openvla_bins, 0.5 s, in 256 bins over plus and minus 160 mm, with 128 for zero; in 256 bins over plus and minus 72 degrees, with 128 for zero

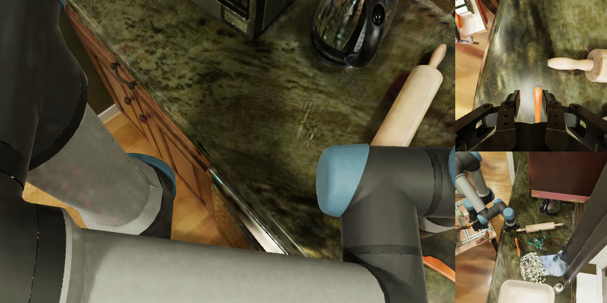R 254 120 678, -1 35 94, 49 -82 31, 31. Camera 798, 0 -35 -94

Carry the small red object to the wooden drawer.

135 133 135 128 128 128 93
